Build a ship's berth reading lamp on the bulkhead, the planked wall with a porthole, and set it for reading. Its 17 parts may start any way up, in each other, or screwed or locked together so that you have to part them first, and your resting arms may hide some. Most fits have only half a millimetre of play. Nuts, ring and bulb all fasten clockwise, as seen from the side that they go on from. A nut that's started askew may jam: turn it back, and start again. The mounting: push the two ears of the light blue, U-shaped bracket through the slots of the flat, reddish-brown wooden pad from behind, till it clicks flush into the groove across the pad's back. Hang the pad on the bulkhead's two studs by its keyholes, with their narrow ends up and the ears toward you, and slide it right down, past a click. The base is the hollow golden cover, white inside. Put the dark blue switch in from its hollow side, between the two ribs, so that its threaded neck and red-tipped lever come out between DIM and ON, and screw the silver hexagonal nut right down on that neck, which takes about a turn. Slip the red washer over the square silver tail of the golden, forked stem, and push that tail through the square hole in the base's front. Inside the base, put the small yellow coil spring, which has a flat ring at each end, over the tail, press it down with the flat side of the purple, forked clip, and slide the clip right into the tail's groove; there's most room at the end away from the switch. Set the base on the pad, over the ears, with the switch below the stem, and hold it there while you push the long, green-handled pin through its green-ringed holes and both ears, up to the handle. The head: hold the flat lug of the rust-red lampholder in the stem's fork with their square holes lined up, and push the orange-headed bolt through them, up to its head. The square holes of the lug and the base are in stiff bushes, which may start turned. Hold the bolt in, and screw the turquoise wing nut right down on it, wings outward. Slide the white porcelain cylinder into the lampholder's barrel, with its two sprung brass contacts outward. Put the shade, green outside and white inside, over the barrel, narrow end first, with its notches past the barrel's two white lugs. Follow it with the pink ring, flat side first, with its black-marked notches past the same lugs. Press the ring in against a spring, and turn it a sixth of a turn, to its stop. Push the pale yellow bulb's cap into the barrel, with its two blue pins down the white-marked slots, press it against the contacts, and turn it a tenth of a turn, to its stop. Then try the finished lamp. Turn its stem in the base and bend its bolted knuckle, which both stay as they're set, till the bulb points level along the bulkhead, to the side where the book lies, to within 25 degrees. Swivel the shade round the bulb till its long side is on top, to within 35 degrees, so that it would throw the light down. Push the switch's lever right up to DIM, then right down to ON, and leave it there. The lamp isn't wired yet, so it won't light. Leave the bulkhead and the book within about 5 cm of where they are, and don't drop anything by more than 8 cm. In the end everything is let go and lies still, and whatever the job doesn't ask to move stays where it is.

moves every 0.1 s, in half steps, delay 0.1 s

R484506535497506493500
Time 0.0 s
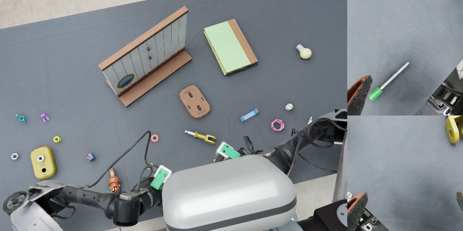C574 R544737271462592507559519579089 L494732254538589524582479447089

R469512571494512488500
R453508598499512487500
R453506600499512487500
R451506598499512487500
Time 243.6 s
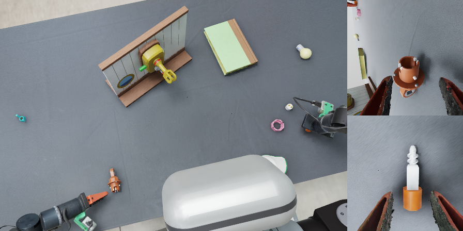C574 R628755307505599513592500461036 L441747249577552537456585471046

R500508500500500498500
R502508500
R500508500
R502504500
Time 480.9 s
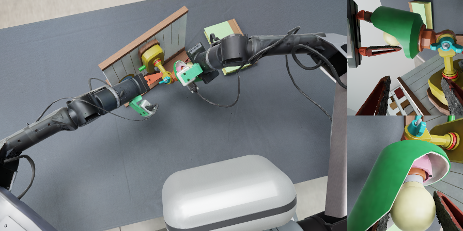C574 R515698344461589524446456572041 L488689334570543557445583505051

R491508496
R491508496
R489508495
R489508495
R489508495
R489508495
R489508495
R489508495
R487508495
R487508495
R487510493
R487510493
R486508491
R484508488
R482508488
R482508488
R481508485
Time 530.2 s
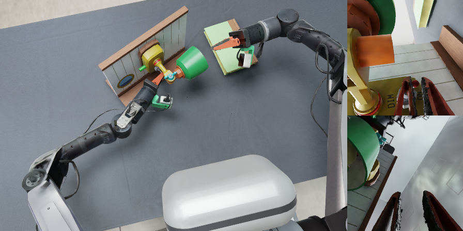C574 R531685355407500464518414452020 L491724351552519583483598488009

L500510502
L500512502
L500514502
L500516502
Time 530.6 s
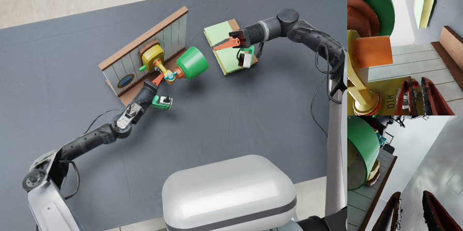C574 R531685355407500464518414452020 L491724351552518583482598489009

L500500500500500500500
hold
L500500500
hold
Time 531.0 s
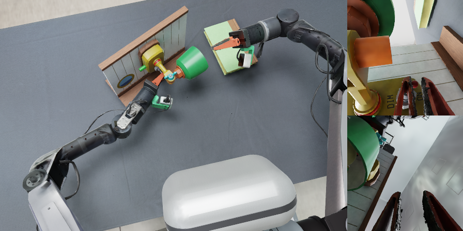C574 R531685355407500464518414452020 L491724351552518583483598489010

L500500500500500500515
L500500500500500500515
L500496502502500500507
L501490506
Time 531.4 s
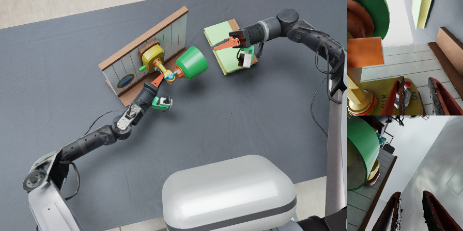C574 R531685355407500464518414452020 L490726350552519583483598488023

L501490506
L501492504
L501492504
L501494504
L501494504
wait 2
L481498473
L461494444498500502500
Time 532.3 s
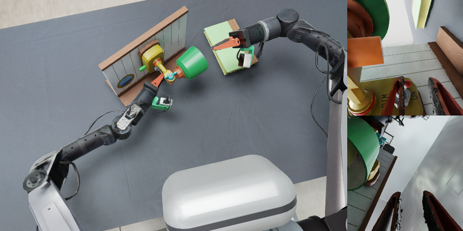C574 R531685355407500464518414452020 L490725350552519583483598488024

L451490427
L454494424
L469492419500498500521
L482492416500500500522
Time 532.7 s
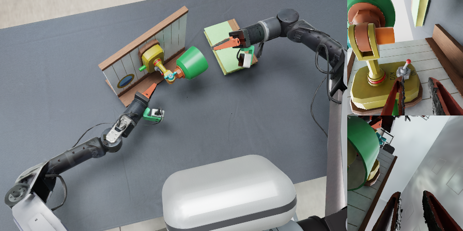C574 R531685355407500464518414452020 L483722338552519583482598488028

L490498446500500502512
L492502480
L499500496
hold
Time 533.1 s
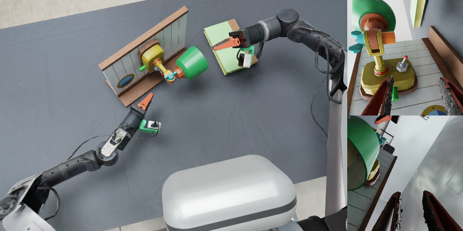C574 R531685355407500464518414452020 L481722329551520584482598488045

hold
hold
hold
hold
hold
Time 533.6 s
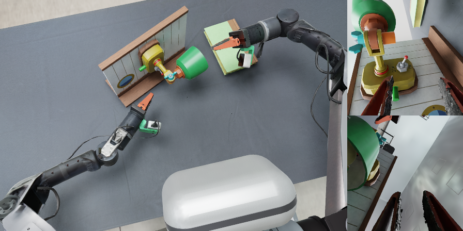C574 R531685355407500464518414452020 L481722329551520584482598488045

hold
hold
hold
hold
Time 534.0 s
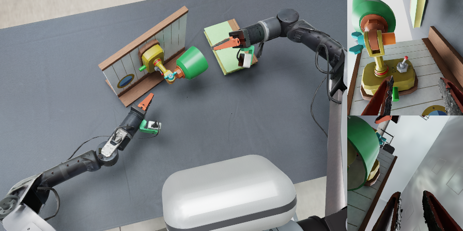C574 R531685355407500464518414452020 L481722329551520584482598488045

hold
hold
hold
hold
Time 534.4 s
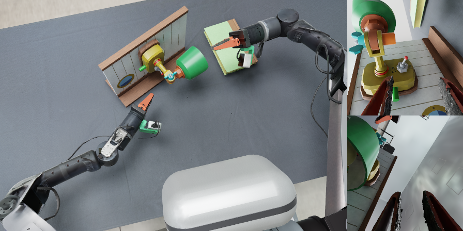C574 R531685355407500464518414452020 L481722329551520584482598488045

done
